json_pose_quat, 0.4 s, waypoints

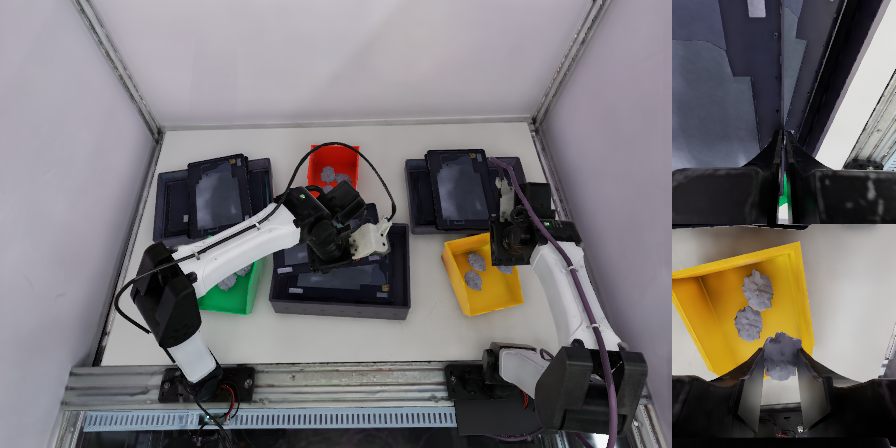R 235 -339 122, 45 -7 -89, 1 -100 8, 30. L 213 43 137, 6 -25 -97, -99 -12 -3, 2. Camera -174 -1 953, 52 3 -85, -1 -100 -3
{"right": {"position": [0.235, -0.339, 0.122], "rotation": [0.040, 0.972, 0.013, 0.230], "gripper": 0.030}, "left": {"position": [0.213, 0.043, 0.137], "rotation": [0.076, 0.741, -0.659, 0.105], "gripper": 0.002}}

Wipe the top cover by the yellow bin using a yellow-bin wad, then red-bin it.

{"right": {"position": [0.344, -0.330, 0.162], "rotation": [0.154, 0.882, -0.243, 0.373], "gripper": 0.012}, "left": {"position": [0.175, 0.029, 0.091], "rotation": [0.100, 0.668, -0.733, 0.084], "gripper": 0.000}}
